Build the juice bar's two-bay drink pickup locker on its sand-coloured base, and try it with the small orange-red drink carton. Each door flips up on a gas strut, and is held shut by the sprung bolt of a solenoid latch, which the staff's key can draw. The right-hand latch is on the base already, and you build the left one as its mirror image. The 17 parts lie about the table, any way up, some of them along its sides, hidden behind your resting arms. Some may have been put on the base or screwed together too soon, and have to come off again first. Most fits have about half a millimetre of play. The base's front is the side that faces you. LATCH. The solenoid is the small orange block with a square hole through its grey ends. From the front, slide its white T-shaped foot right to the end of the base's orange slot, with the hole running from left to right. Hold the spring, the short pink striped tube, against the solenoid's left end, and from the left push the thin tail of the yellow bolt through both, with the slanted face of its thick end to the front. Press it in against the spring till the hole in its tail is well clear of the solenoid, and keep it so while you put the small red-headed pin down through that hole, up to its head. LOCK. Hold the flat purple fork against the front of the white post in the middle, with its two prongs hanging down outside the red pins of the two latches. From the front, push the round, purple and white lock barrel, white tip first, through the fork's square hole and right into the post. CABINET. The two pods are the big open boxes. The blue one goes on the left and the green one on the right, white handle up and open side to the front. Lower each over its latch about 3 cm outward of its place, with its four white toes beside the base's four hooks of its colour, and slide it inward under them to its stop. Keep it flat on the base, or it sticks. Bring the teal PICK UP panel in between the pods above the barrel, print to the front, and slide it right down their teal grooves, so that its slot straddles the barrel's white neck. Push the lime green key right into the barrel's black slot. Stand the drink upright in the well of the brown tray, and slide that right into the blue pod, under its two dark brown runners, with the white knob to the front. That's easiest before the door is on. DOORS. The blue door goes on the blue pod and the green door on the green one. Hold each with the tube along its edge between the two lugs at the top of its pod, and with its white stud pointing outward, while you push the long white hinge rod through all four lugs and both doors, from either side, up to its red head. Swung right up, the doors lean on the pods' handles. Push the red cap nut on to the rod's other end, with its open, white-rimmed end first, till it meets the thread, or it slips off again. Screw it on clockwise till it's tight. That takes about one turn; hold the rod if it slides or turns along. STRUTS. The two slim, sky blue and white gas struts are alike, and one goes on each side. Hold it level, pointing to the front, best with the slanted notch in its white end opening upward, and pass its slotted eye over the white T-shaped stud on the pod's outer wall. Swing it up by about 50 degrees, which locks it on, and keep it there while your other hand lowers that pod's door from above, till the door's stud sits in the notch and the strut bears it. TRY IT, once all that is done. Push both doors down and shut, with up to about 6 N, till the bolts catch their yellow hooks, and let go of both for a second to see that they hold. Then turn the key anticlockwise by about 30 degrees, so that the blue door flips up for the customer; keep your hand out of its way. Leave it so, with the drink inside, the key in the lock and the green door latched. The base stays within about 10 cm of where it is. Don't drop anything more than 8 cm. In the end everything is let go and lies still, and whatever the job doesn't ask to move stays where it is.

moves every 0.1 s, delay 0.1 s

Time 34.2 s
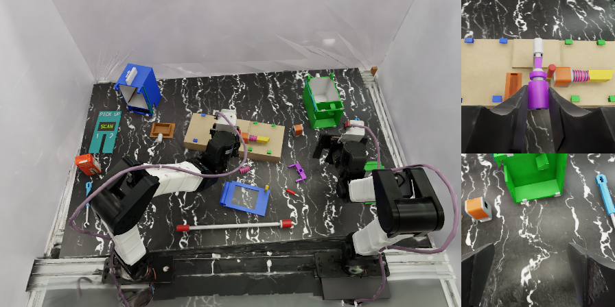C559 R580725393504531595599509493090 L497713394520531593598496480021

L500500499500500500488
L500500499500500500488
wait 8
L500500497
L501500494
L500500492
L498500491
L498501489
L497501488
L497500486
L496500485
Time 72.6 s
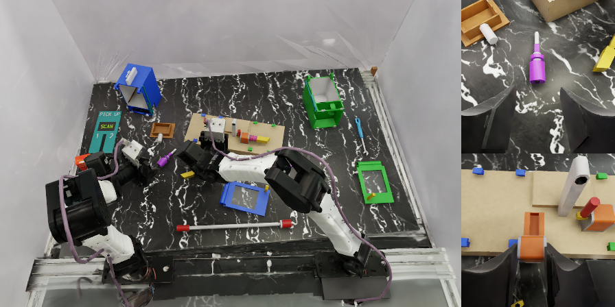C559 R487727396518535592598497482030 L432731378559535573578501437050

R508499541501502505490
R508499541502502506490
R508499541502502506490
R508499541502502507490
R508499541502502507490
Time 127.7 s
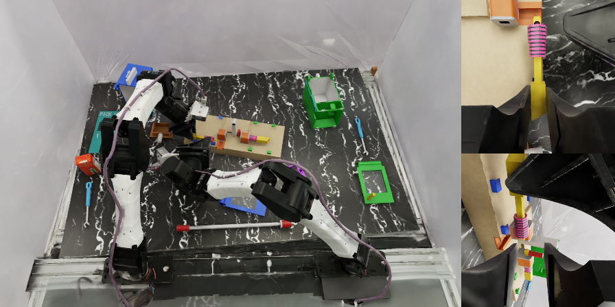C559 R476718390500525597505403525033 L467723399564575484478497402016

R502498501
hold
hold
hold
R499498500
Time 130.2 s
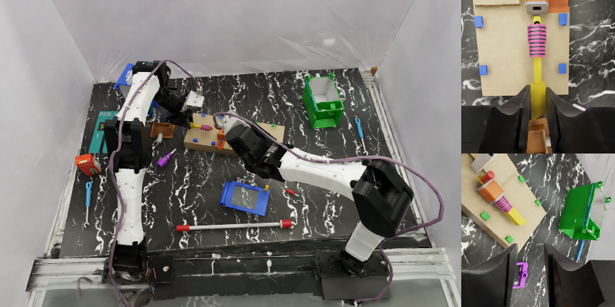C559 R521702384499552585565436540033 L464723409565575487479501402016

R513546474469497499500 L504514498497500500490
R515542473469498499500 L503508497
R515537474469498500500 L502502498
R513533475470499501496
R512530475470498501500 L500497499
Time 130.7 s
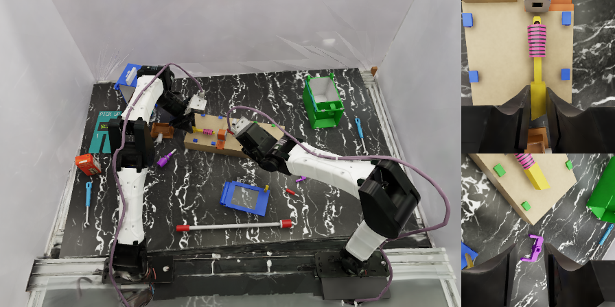C559 R528713376500575566564449557032 L465727409565574485479499402016

R512531475470498501500 L500497499
R512532473469498501500 L500496499
R513534472469499500500 L500496499
R513535472468498500500 L500496499
R512534473469498500500 L500496499
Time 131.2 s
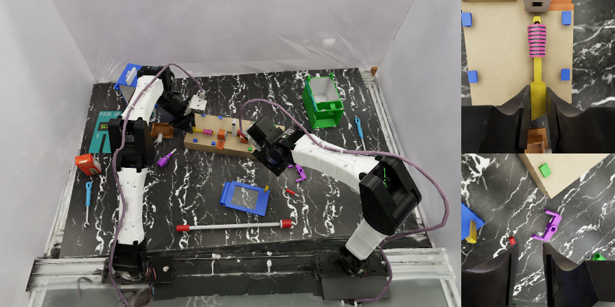C559 R535720369500591542566468568029 L465727409565574485479498402016

R510530475472497500500 L500497499
R507525478475497500500 L500497499
R502519483481496501500 L500496500
R502516486483496501500 L500495500
R502515488485496501500 L500495501
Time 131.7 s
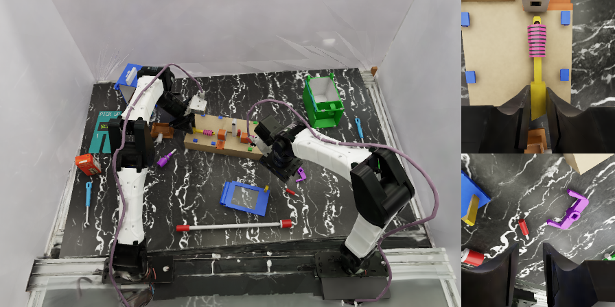C559 R540726362501598520567484572029 L465728408565574484479498402016

R503516489485496500500 L500495500
R503517489485497500500 L500495501
R503516489485497500500 L500496501
R503515489485497500500 L500496501
R502514491487497501500 L500496501
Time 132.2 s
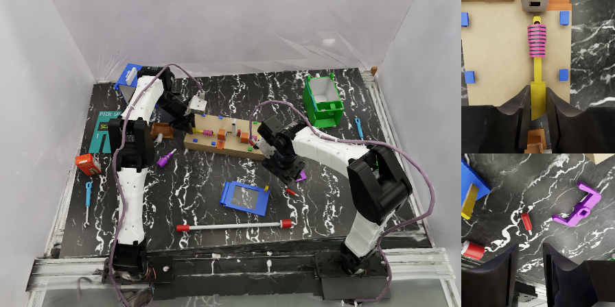C559 R542729359501599511567491574029 L465727408565574484479497402016

R500512493489497501500 L500496501
R499511494490497501500 L500497501
R498510494491497500500
R498510495492497500500
R498510495492497500500
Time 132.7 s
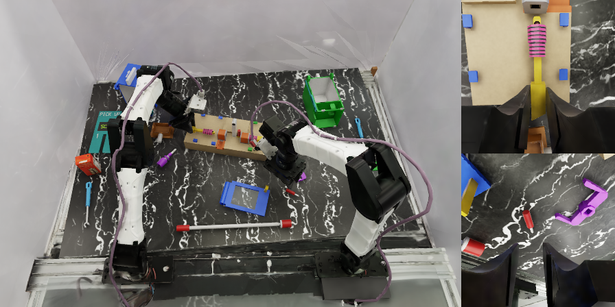C559 R543730358501600507567494574029 L465726408565574485479499402016

R498510496492497500500
R498509496493497500500
R499505497495498501500
R500501498
hold
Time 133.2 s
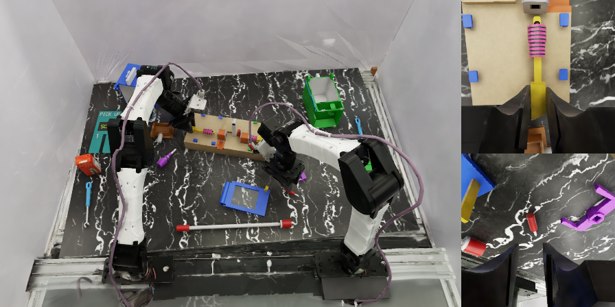C559 R543732357501600500565499576029 L465726408565574485479499402016

hold
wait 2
R499508500
R499515499
R498521498501500499500
R499524497
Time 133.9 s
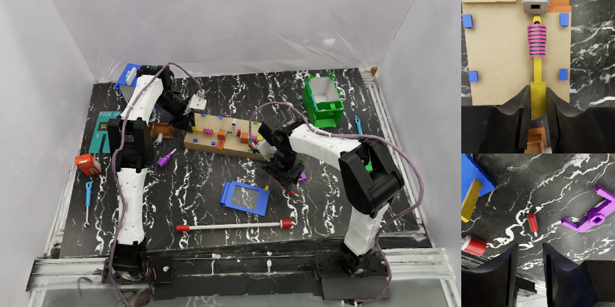C559 R542733358500600501565500576029 L465726408565574485479499402016

R500525495
R501522497
R500520497
R500519497
R501519496
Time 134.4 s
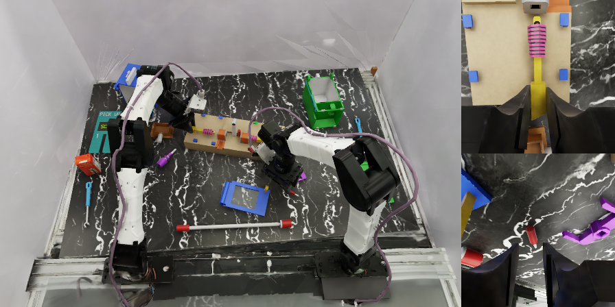C559 R542738358500600500565500576029 L465726408565574485479499402016

R501519496
R501517496
R501515495
R501512495
R502510495
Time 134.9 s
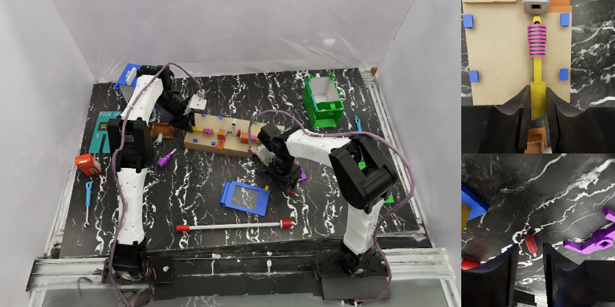C559 R542741358500600500565500576029 L465726408565574485479499402016

R502510494
R502509494
R502508494
R500505497500501499471
R499502499501501499471
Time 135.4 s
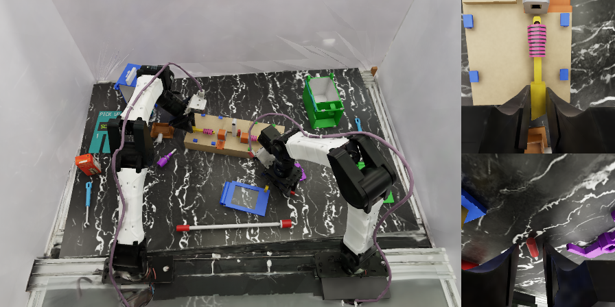C559 R543743357501600500565499576019 L465726408565574485479499402016

R499501500501501500482
R499501499500500500492
R499501499500500501492
R500501499500500501492
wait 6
R499486500
R498471500501501501492
R491463506508504504492
R483455514515507507492
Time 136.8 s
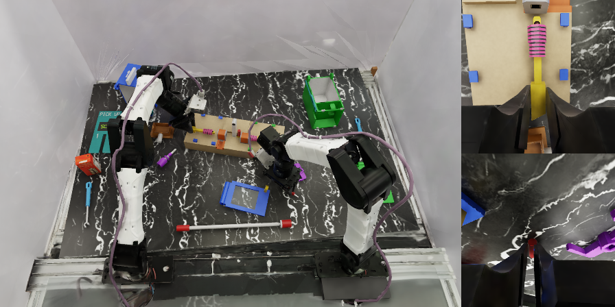C559 R543742356502600500566498575009 L465726408565574485479499402016

R476452522522509509492
R474455527525511510492
R474459532527512510492
R474461534528513511492
R475461535528514511492
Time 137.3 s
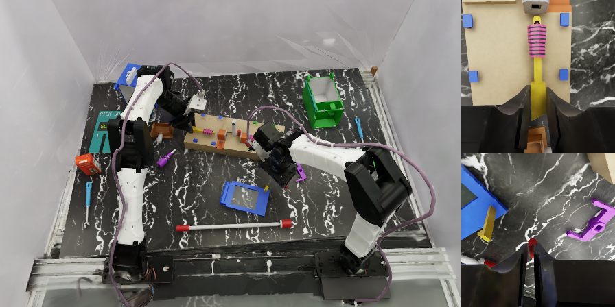C559 R534731361493597523574490567009 L465726408565574485479499402016

R475462534529514511492
R476464533529514511492
R477465532529514511492
R478465533529515511492
R478463535530516512492
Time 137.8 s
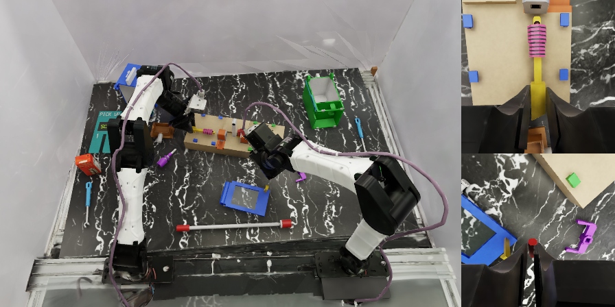C559 R526725367488588546582482555009 L465726408565574485479499402016

R478463535531516513492
R478463535531516513492
R478463535532516513492
R477462536532516514492
R478465535532517514492
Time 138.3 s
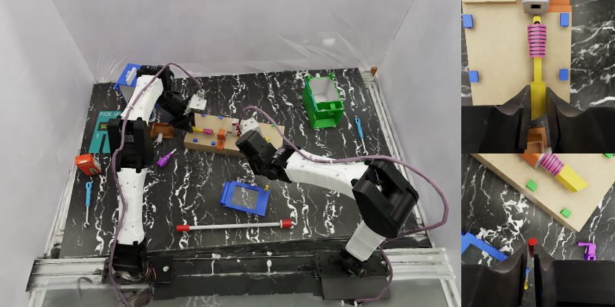C559 R516719376487567573591479536009 L465726408565574485479499402016

R479470535531517513492
R480474534530517513492
R481475533530517513492
R481473532530518514492
R481471531531518514492
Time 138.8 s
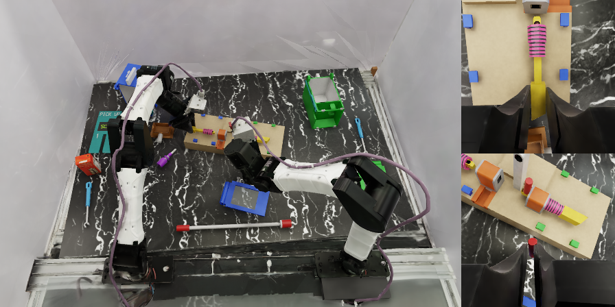C559 R507717384491543590597482518009 L465726408565574485479499402016

R483471528529517514492
R486469526527516513492
R489467523524514512492
R493466518519511510492
R492465516517509509492
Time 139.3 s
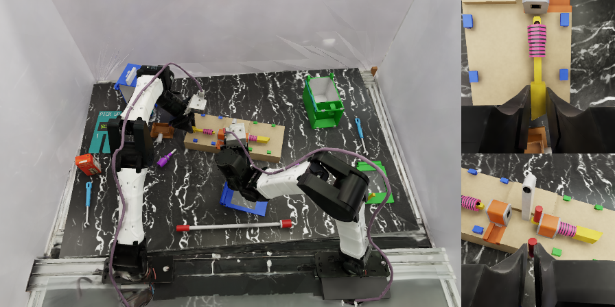C559 R501718390500520598599489502009 L465726408565574485479499402016

R492465515515508509492
R490468515515508508492
R491473514514508507492
R491474513513508506492
R492474512512507506492
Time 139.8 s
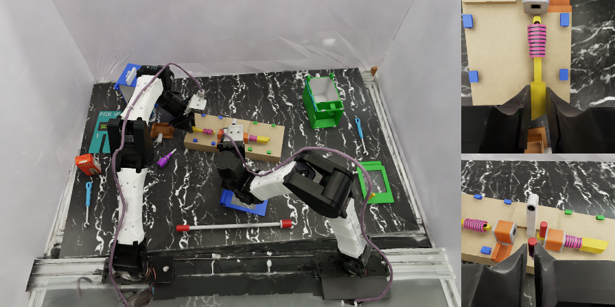C559 R499715393504509599600494496009 L465726408565574485479499402016

R494474509510506506492
R496475507508505505492
R498477506506504504492
R498479506504504503492
R498481505504503503492
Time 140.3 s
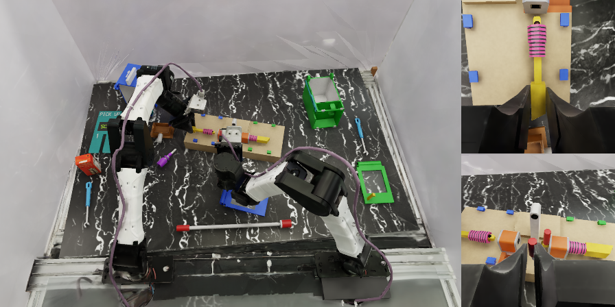C559 R498713394507503600600498493009 L465726408565574485479499402016

R498482505503503502492
R498486504503502502492
R499491503
R500496501
hold
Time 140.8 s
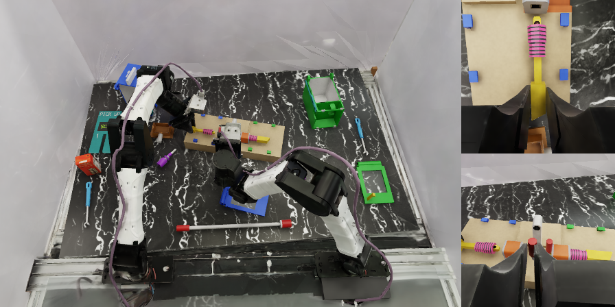C559 R497709395510500600600501490009 L465726408565574485479499402016

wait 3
L502500500
L503500500
L504500499
L505500499
L506499499
L508497500
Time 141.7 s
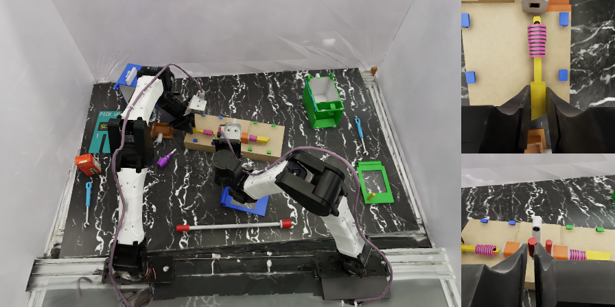C559 R497709395510499599599500490009 L465727408565574484479498402016

L508496500
L507496499
L505495500
L504494500
L504493500
